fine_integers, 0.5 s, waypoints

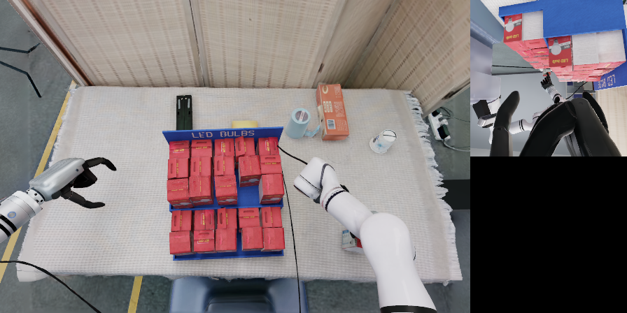R 288 -377 99, 17 -4 -99, -27 -96 0, 55, tips -35 89 124, -48 136 136, -41 83 78, -53 81 63, -67 76 50. L 399 314 269, -11 -86 -50, 99 -14 2, 82, tips 33 77 133, 49 146 142, 41 79 82, 51 81 63, 66 81 50. Camera 217 -2 872, 40 0 -92, -1 -100 0
28769,-37660,9895,30799,-4202,2668,5539,-3521,8945,12367,-4849,13551,13643,-4055,8272,7814,-5350,8094,6333,-6723,7603,5030,39915,31450,26855,17166,14705,-9738,8225,3332,7719,13328,4907,14592,14190,4133,7851,8241,5114,8141,6336,6568,8088,5023

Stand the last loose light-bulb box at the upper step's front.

29229,-37102,11776,30792,-3876,2798,4874,-3520,8948,12365,-4849,13551,13643,-4057,8271,7817,-5345,8096,6326,-6718,7604,5022,39918,31464,26837,17170,14727,-9721,8776,3328,7737,13316,4912,14558,14193,4133,7851,8241,5115,8140,6339,6566,8090,5020
